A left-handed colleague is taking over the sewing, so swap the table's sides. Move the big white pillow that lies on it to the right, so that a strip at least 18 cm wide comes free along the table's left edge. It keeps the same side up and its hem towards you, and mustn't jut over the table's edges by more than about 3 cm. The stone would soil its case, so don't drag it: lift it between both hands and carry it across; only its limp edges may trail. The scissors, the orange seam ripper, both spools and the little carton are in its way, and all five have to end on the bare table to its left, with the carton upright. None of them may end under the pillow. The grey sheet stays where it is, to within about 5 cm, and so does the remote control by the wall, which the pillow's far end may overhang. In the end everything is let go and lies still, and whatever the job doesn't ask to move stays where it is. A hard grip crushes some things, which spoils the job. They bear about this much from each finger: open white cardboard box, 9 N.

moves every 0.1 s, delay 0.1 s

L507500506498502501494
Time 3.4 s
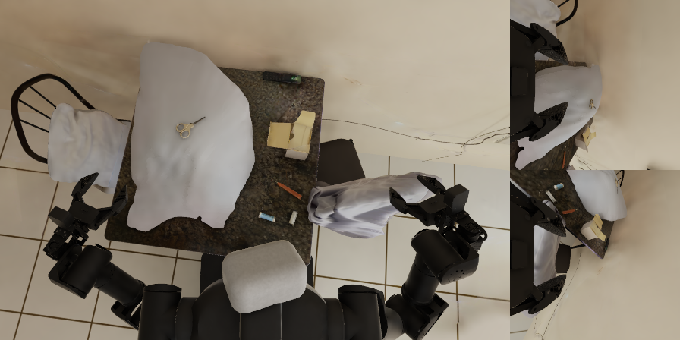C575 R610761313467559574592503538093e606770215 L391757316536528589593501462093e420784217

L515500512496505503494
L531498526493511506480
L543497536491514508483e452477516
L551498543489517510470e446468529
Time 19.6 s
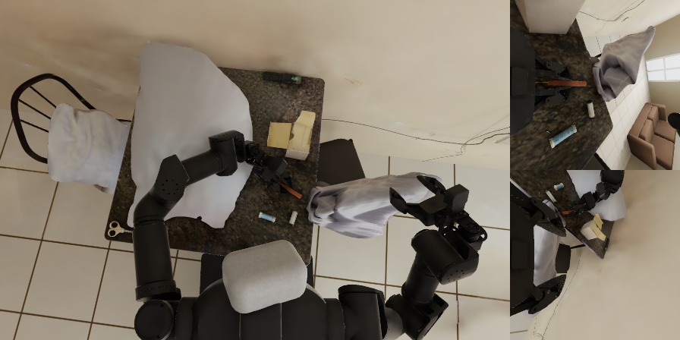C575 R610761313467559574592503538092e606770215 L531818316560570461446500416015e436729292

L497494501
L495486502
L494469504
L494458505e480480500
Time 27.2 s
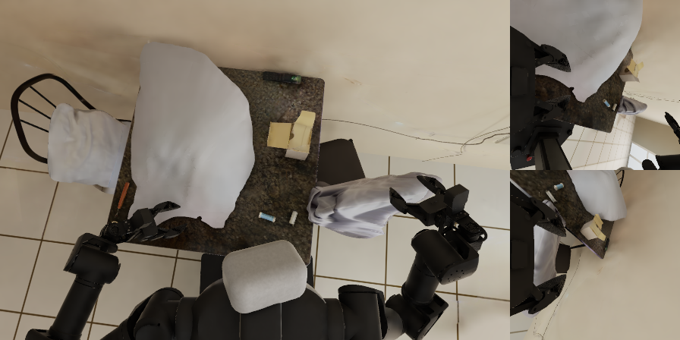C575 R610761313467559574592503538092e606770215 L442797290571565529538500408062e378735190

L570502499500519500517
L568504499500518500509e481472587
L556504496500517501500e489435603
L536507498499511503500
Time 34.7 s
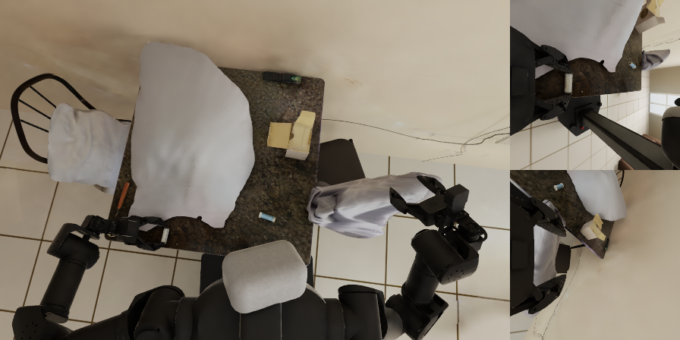C575 R610761313467559574592503538092e606770215 L419817274570571491487500401061e373734203

hold
hold
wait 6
L500491500
L500482500
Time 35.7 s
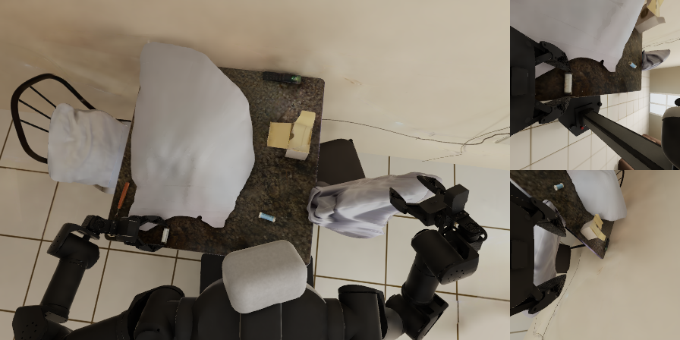C575 R610761313467559574592503538092e606770215 L419817273570571491487500401066e373734203

L507464504500501498491
L514452507500501496491
L534459514501503494487
L550472516500504493491
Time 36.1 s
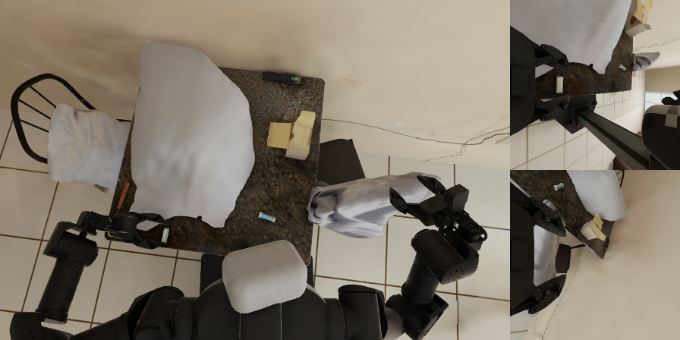C575 R610761313467559574592503538092e606770215 L424804275573568490487499401058e373733202

L561486513500505496494e493495530
L565496510500506499500e492489538
L567499508500507500500
L566501508499507500500
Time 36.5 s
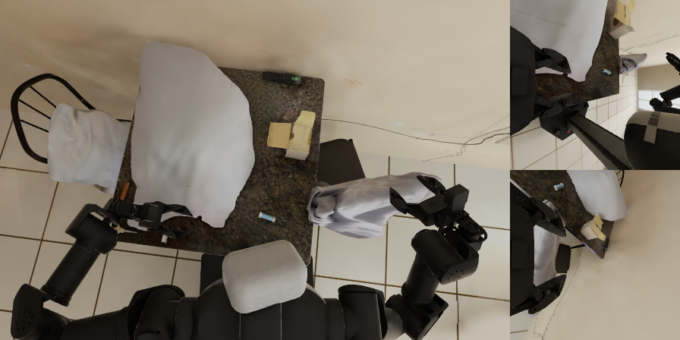C575 R610761313467559574592503538092e606770215 L448798283576564487483501402051e371727216

L564504506499507501500
L558510503498508505500
L560514503498508506500
L564512507500507505500
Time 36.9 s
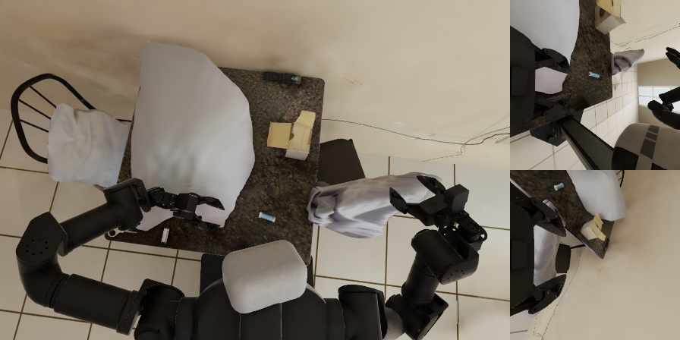C575 R610761313467559574592503538092e606770215 L474800288574565482476501403051e377705252

L561511508501506504500
L557510508501506504500
L542508506501504503500
L529505504501503502500
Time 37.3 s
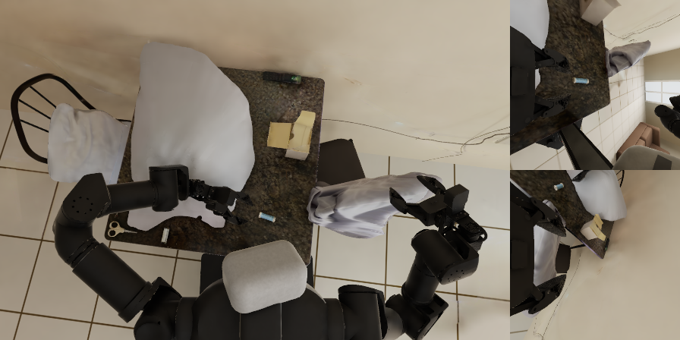C575 R610761313467559574592503538092e606770215 L497804292568570478470500405051e395701275

L513503502
L506500501
L501500500
hold
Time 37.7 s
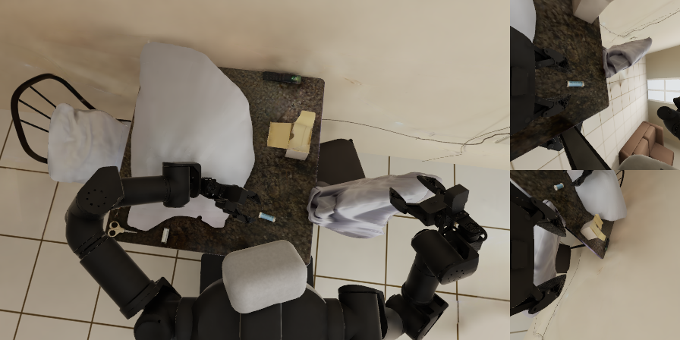C575 R610761313467559574592503538092e606770215 L502805293567571478468500405051e400702279

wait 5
L507505497
L513511495
L518517494
L520521494
